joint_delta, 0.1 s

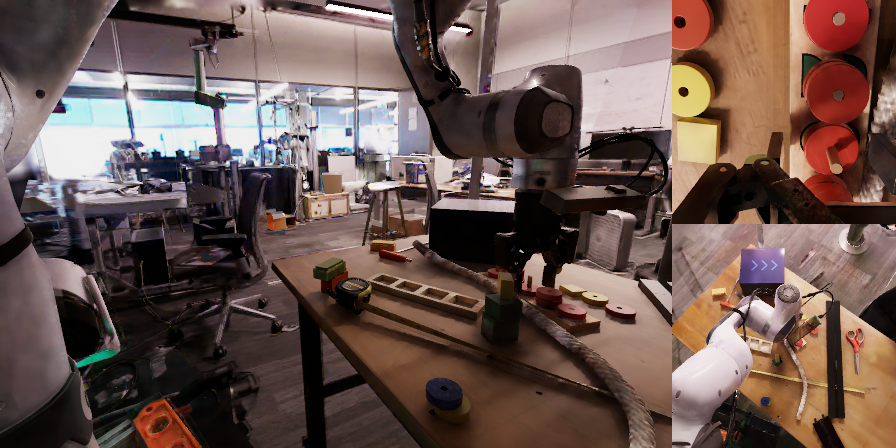R joints -8 36 -1 -98 0 135 -71, 670 -108 27, 1 -1 -100, -88 48 -1, 57. Camera 69 -308 265, 62 75 -22, 77 -64 -3

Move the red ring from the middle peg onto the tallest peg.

R501498500499502496500497
